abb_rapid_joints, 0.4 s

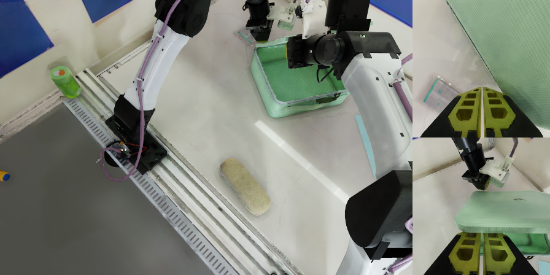R joints 45 123 118 -40 -9 -8, 394 125 208, 38 60 -70, 84 -54 -1, 0. L joints 2 134 119 -66 20 63, 494 264 74, 15 -32 -94, -88 -47 2, 0. Camera -89 -55 692, 31 30 -90, 71 -70 1
T_ROB_R: MoveAbsJ [45.5,122.9,117.7,-40.3,-8.5,-8.4], vmax, fine, tool0;
T_ROB_R: g_MoveTo 0.0;
T_ROB_L: MoveAbsJ [1.7,134.0,119.1,-66.2,19.8,63.1], vmax, fine, tool0;
T_ROB_L: g_MoveTo 0.0;

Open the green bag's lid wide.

T_ROB_R: MoveAbsJ [45.4,123.2,117.9,-42.0,-8.3,-8.6], vmax, fine, tool0;
T_ROB_R: g_MoveTo 0.5;
T_ROB_L: MoveAbsJ [2.3,134.5,118.4,-65.3,17.9,63.0], vmax, fine, tool0;
T_ROB_L: g_MoveTo 0.3;
